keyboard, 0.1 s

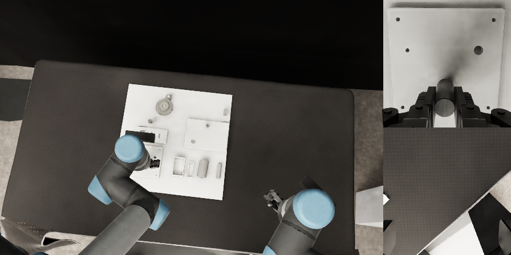R 237 1065 45, 1 100 -2, 65 -2 -76, 85. L -170 1324 226, 0 100 1, 99 0 -12, 15. Camera 1381, 0 97 26, 100 0 0

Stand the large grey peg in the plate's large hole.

L> f1 x15
